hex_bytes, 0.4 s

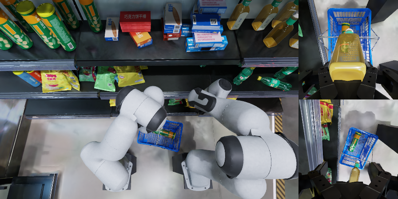R 307 1035 362, -16 99 2, 8 4 -100, 85. L -1 1275 316, 26 96 -7, -23 -1 -97, 54. Camera 1150, 0 93 36, 100 0 0

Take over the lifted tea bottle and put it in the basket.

95D7B461A7E39486E100A6D589B8827FB6E27FAC33
